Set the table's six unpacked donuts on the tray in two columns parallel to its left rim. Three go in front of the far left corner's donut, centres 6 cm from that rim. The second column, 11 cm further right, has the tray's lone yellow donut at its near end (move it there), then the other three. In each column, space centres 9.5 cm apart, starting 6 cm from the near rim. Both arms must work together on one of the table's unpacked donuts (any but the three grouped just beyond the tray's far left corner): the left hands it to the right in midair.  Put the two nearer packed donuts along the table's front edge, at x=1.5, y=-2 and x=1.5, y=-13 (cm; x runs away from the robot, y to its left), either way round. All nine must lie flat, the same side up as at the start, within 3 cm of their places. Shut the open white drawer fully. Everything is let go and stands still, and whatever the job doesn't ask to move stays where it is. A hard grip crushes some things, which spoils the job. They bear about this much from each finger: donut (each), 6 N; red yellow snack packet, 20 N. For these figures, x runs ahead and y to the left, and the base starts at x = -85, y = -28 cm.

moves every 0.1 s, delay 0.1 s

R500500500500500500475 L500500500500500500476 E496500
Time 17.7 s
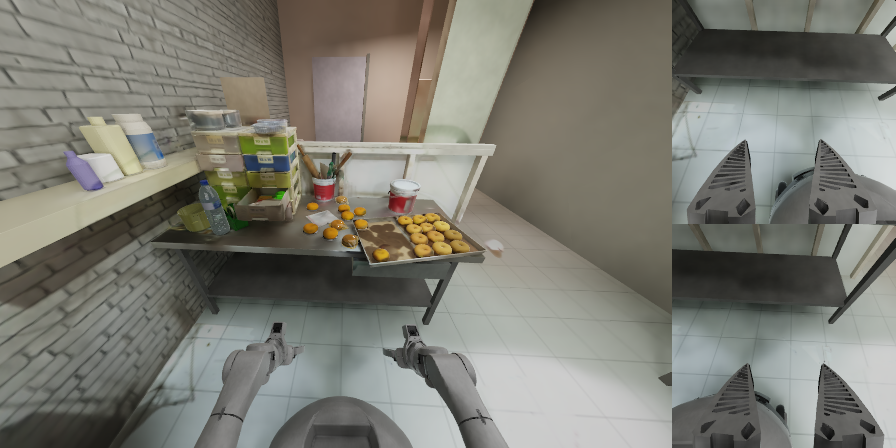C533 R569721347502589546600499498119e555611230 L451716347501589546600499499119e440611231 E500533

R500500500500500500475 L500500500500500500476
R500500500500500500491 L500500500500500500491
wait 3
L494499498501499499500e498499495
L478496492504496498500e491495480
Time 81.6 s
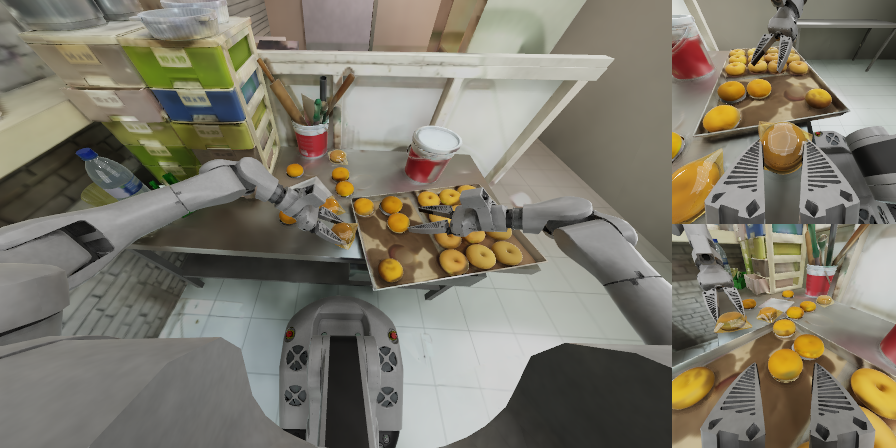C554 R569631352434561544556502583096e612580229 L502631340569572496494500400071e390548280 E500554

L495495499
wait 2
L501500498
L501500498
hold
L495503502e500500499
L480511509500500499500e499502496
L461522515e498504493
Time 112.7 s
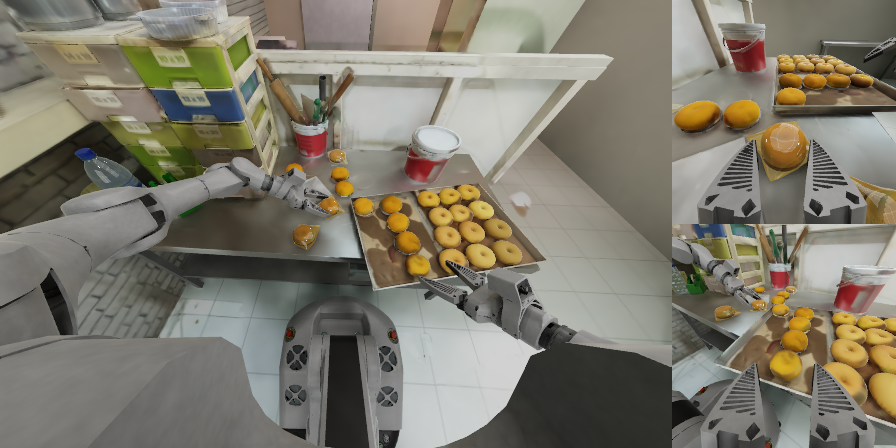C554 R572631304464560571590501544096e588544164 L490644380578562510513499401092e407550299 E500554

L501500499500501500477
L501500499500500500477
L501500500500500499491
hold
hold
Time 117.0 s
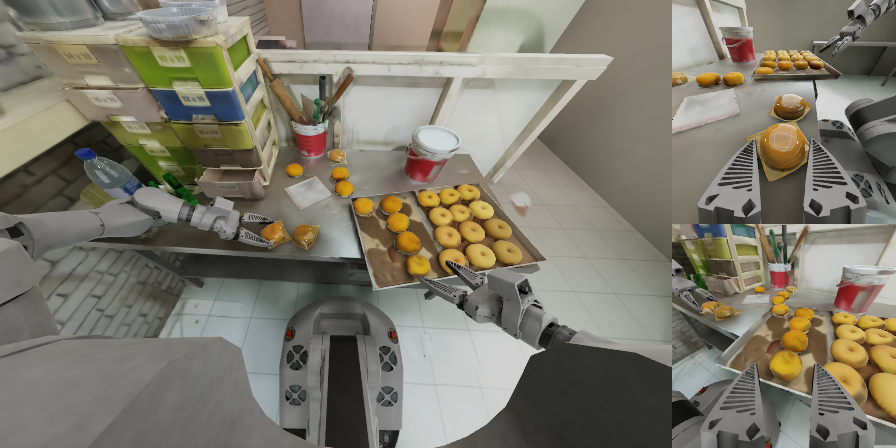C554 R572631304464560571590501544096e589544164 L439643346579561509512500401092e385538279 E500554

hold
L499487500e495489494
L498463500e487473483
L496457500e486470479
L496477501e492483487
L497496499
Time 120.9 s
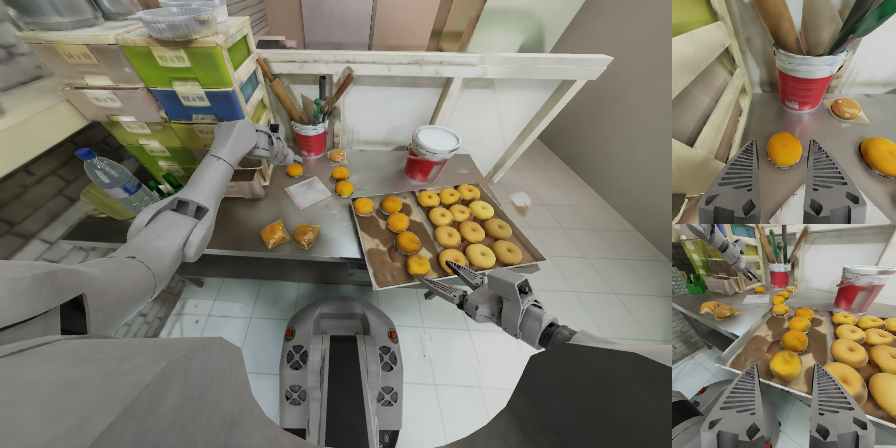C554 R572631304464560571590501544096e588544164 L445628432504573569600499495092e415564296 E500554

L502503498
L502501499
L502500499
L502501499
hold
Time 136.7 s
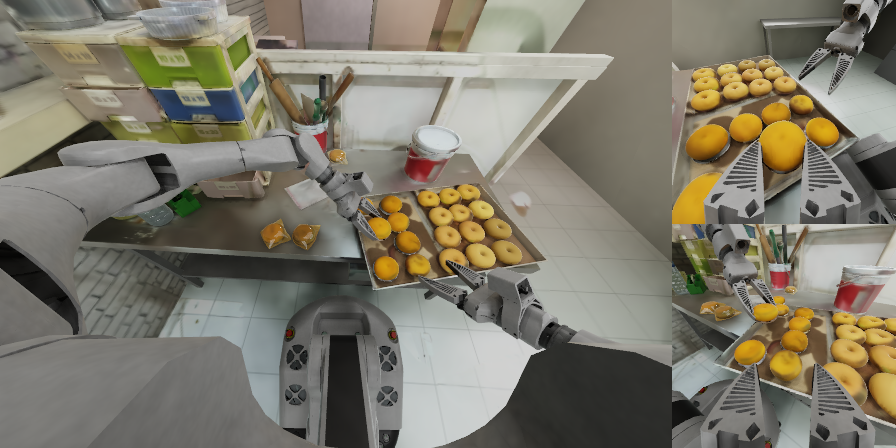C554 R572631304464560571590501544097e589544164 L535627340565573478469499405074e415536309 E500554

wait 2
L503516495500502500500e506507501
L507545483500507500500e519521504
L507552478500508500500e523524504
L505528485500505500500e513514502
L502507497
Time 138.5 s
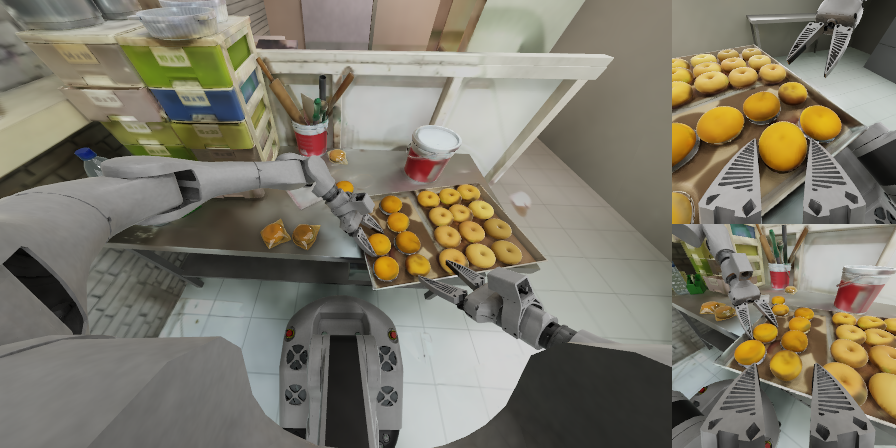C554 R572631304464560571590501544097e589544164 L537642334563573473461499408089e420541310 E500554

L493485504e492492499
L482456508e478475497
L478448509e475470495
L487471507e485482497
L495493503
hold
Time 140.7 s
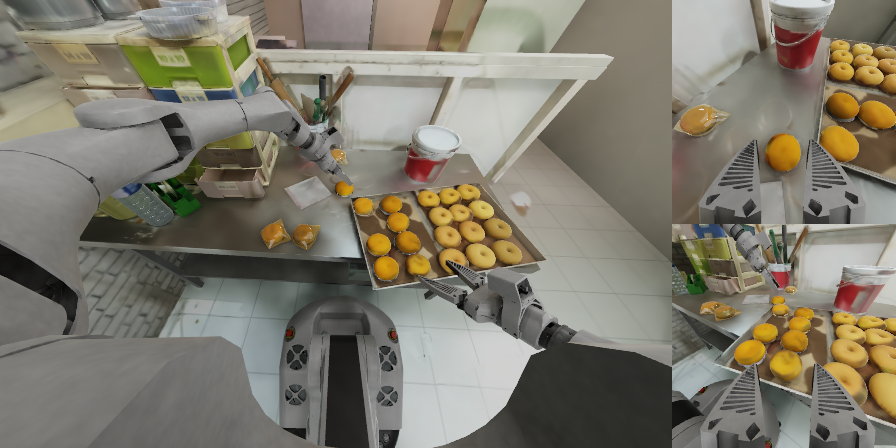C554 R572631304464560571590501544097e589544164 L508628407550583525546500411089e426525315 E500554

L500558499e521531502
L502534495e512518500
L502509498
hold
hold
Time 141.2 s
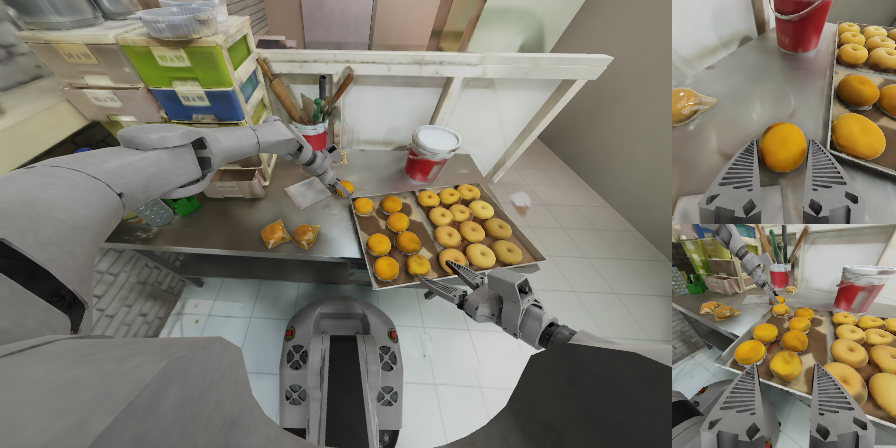C554 R572631304464560571590501544097e589544164 L508644406550583525546499411089e432533316 E500554

hold
hold
hold
hold
L500500500500500500482
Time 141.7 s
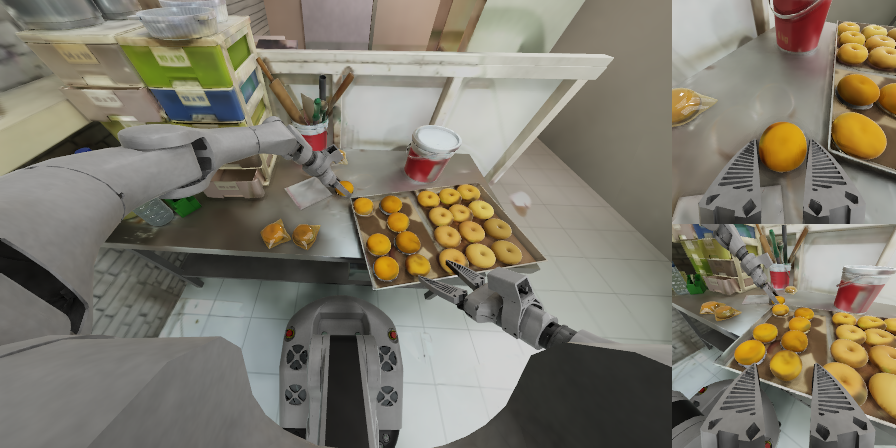C554 R572631304464560571590501544097e589544164 L507644406550583525546500411089e432533316 E500554

L500500500500500500482
L500500500500500500492
hold
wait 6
L504492496500503500500e498496500
L514475485500510499500e491487500
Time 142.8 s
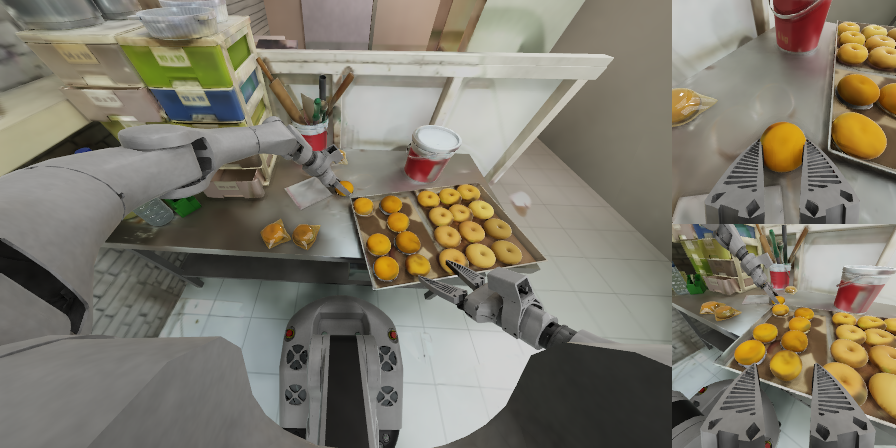C554 R572631304464560571590501544097e589544164 L508643406550583525545500411071e431532316 E500554

L521456471500516499500e484476499
L519447463501519500500e479471497
L511452463501518501500e480472496
L503468474500512501500e486481496
L498486490500504501500e494491498
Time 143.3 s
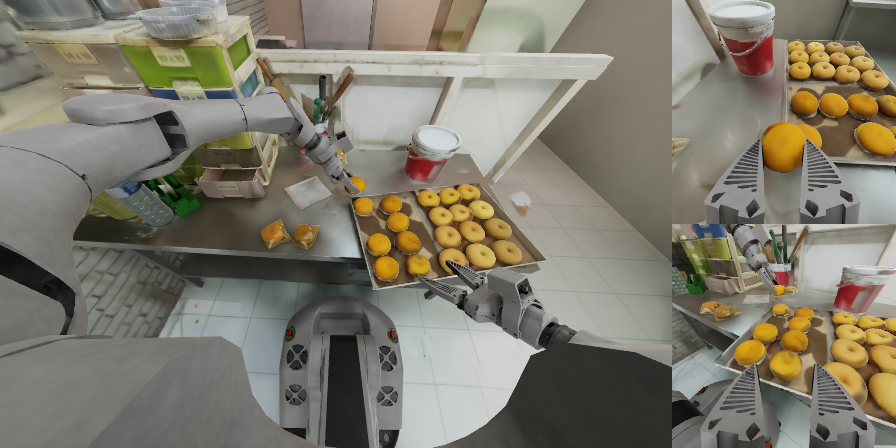C554 R572631304464560571590501544097e589544164 L518622389556582508516499401071e424523315 E500554

L498497499
hold
L499501499
L499501499
hold
hold
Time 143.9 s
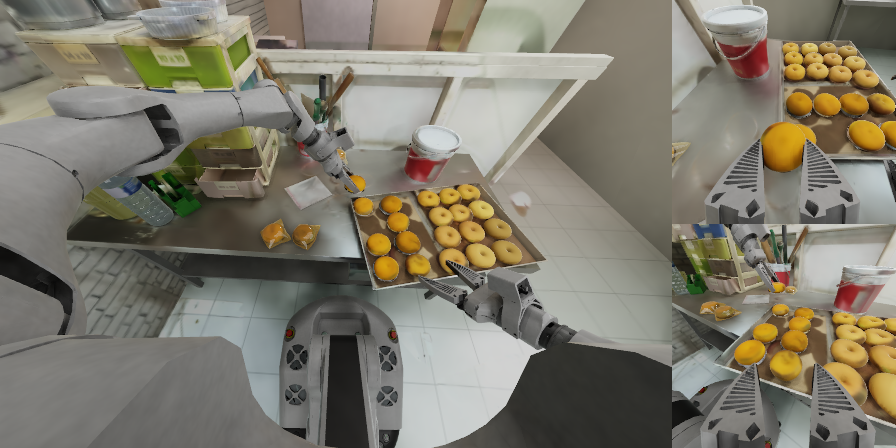C554 R572631304464560571590501544097e589544164 L517621389556582508516500401071e423521315 E500554

hold
L512503485500508500500e505502502
L535510451501526499500e515509505
L545518422501540499500e524515507
L532518428500534500500e521514505
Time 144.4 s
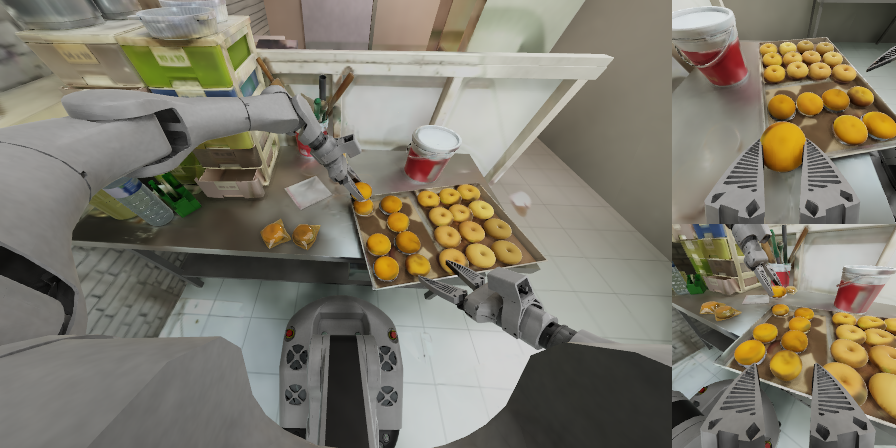C554 R572631304464560571590501544097e589544164 L528625371556582491484500401071e426523316 E500554

L514509465500516500500e511507502
L504502492500504500500
hold
hold
hold
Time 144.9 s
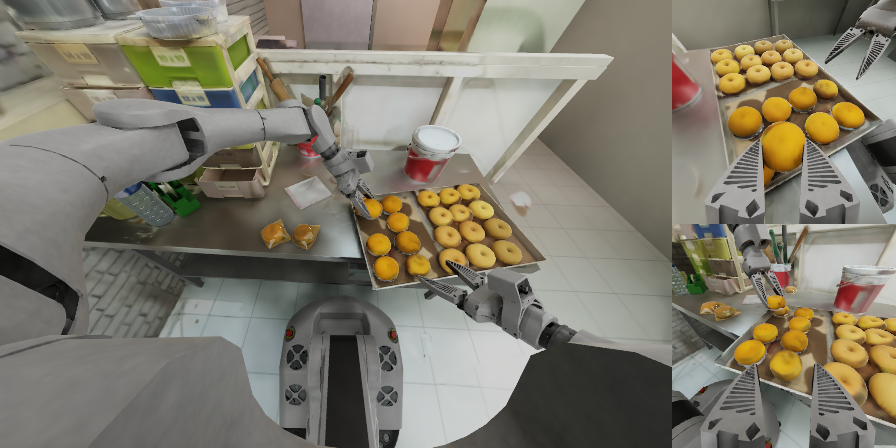C554 R572631304464560571590501544097e589544164 L531627362554582483471499404071e432527317 E500554

hold
L503517495500503500500e509510501
L509546484500509500500e524528502
L511553477499510500500e528533501
L509530482499505500500e516519499
L504508493
hold
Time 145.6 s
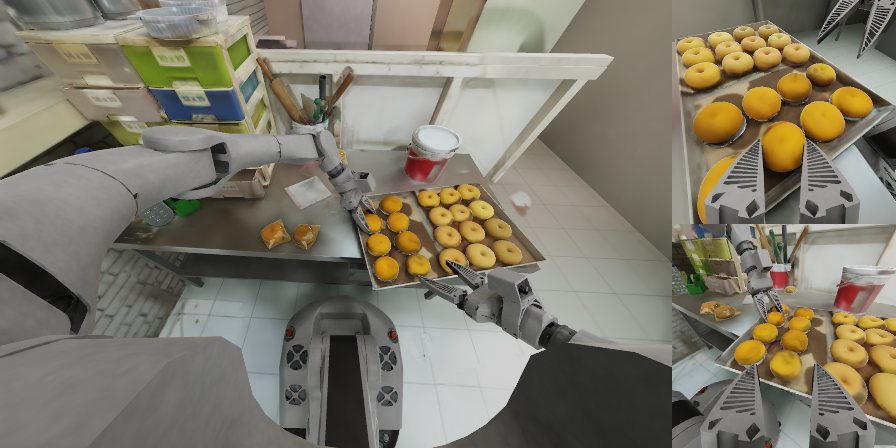C554 R572631304464560571590501544097e588544164 L535642356552582477461500408071e439534317 E500554

hold
hold
hold
hold
L499501500500500500516
L500500500500500500516
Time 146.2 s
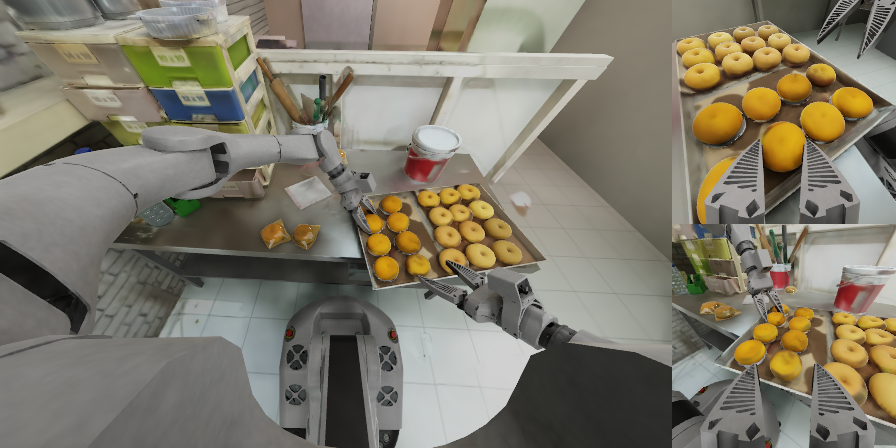C554 R572631304464560571590501544097e588544164 L535642356552582478461500408075e438534317 E500554

L500500500500500500509
hold
hold
hold
L489484505e492490500
L470453512e473472499
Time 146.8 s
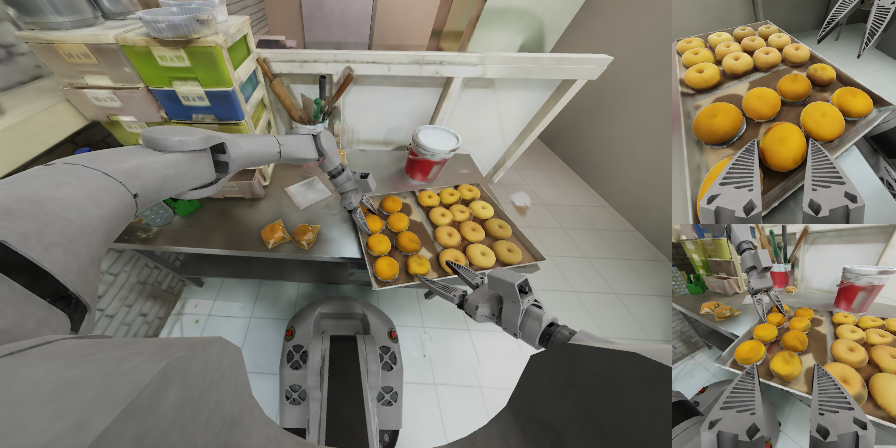C554 R572631304464560571590501544097e589544164 L533641356552583477461499408087e436533317 E500555

L466443514e468467497
L481466511e482481497
L495488504
L501496500
L502497500
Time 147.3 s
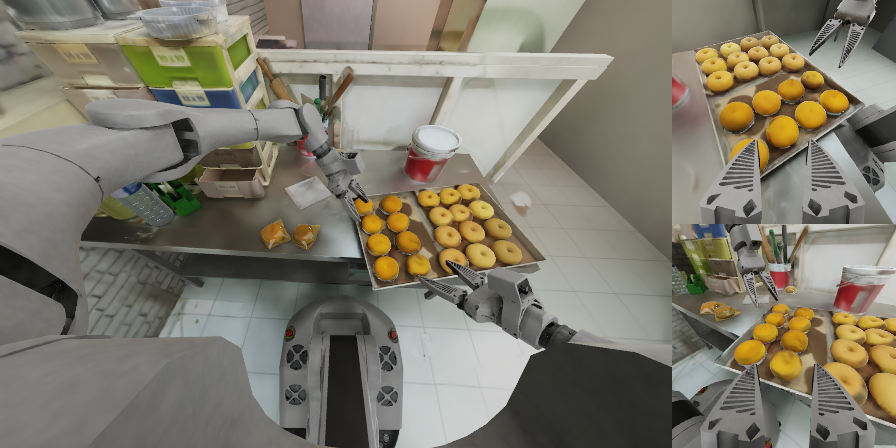C554 R572631304464560571590501544097e589544164 L524627360551583478461500408087e429525316 E500555

L502497500
L503497499
L502497499
L501498500
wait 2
L482494508e495496499
L448483523e485490496
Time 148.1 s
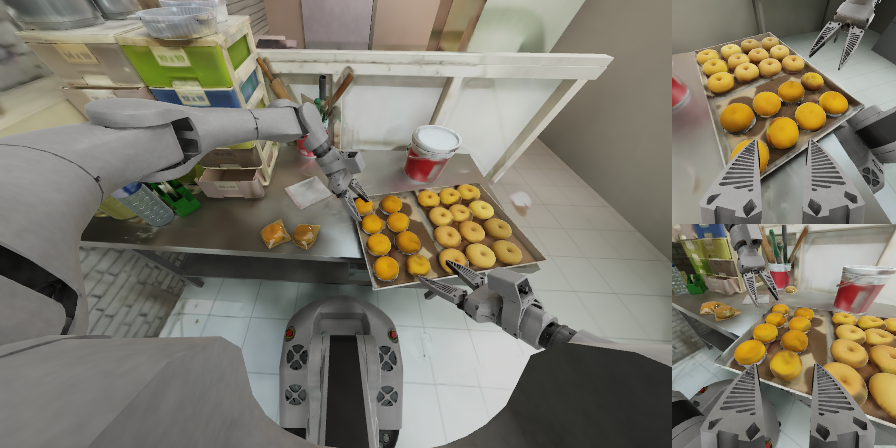C554 R572631304464560571590501544097e589544164 L523626360552582477461499408087e428525316 E500555

L437480527e483489495
L464489517e490493497
L490498505
hold
hold
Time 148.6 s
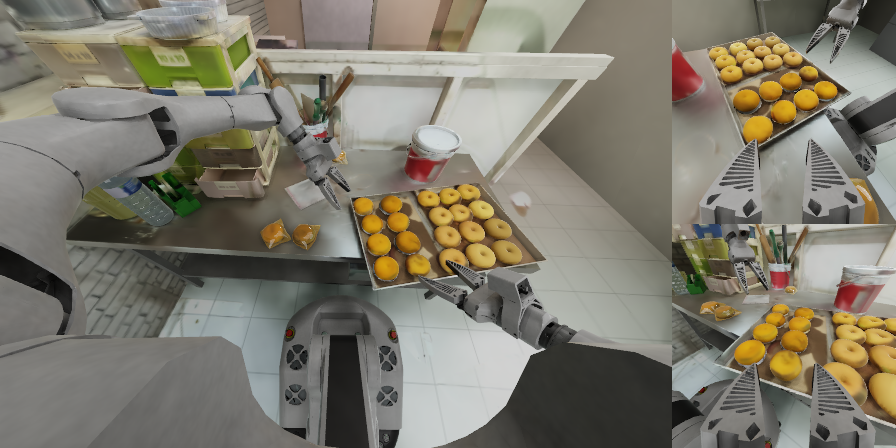C554 R572631304464560571590501544097e588544164 L507620368552583478462500408087e424521315 E500555

hold
hold
hold
hold
hold
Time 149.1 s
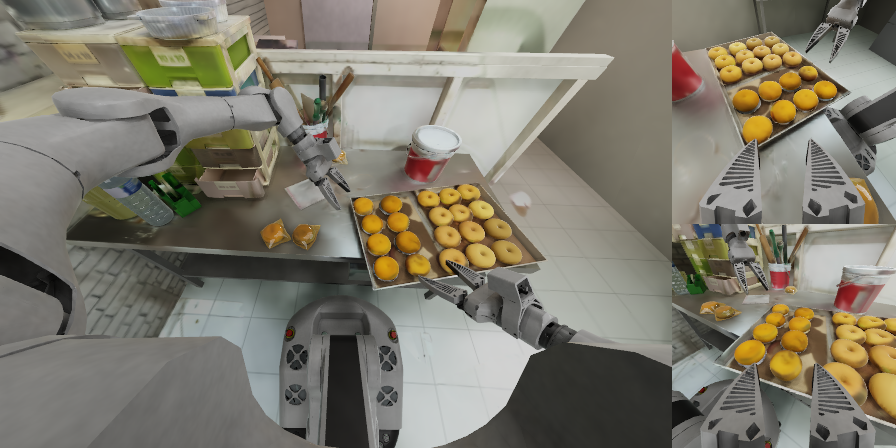C554 R572631304464560571590501544097e589544164 L506621368552583478461500408087e424522315 E500555

hold
hold
hold
hold
hold
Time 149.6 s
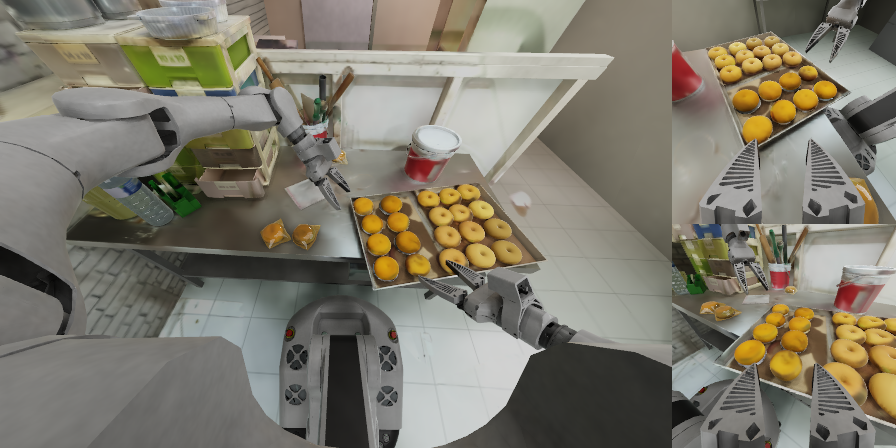C554 R572631304464560571590501544097e589544164 L506621368552583478461500408087e424522315 E500555

hold
hold
hold
hold
hold
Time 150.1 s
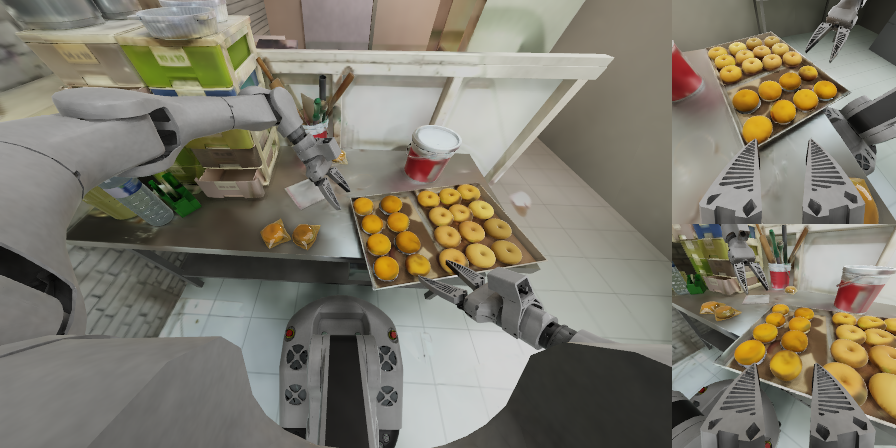C554 R572631304464560571590501544097e588544164 L506621368552583478461500408087e424522315 E500555

done
